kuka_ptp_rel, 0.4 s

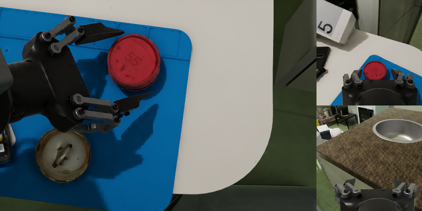R joints -132 50 110 123 51 -36 -55, 296 -441 236, 74 32 -59, 40 -92 0, 90. L joints 130 -14 -63 -119 -38 7 32, 300 223 30, 31 -66 -69, -90 -43 1, 70. Camera 167 188 715, 13 1 -99, 2 -100 -1

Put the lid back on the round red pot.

L: PTP_REL {A1 1.97, A2 -9.62, A3 -12.96, A4 -2.96, A5 2.26, A6 4.89, A7 12.82}
L: GRIP(86.7)
